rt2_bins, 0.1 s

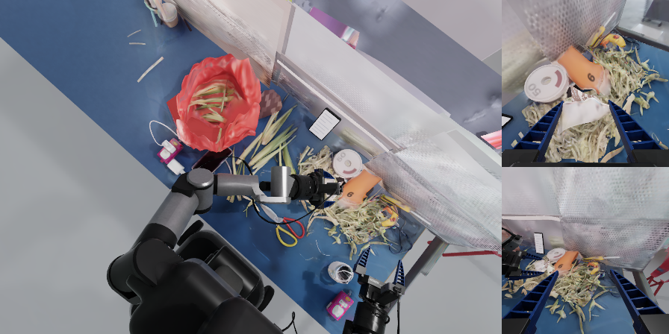R 432 -320 223, 92 26 -28, 27 -96 -2, 102. L 521 -75 87, 50 -59 -64, -77 -64 0, 84. Camera 261 118 1230, 11 8 -99, 65 -76 1

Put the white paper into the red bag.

0 128 128 128 128 128 128 0 128 128 128 128 128 128 55
